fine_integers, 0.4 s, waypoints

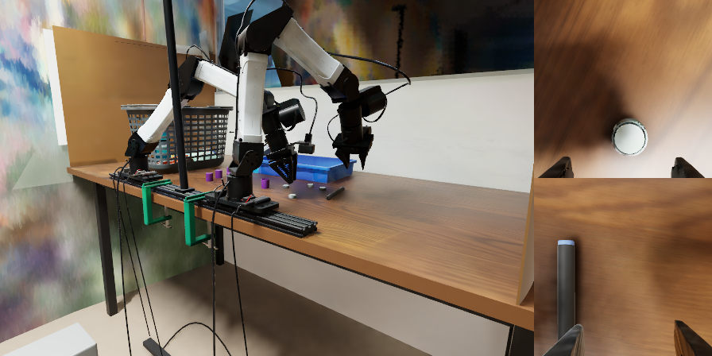R 342 -385 97, 47 9 -88, 18 -98 0, 40. L 211 -246 61, 16 -33 -93, -91 -41 -1, 44. Camera -519 -792 242, 74 64 -20, 66 -75 0
34170,-38457,9740,-29873,-2699,-7630,4037,21074,-24600,6090,24426,-15879,4672,4392

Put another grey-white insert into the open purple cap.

34322,-38373,9937,-29701,-2802,-7775,3900,20858,-24652,5129,24305,-16084,4314,4420
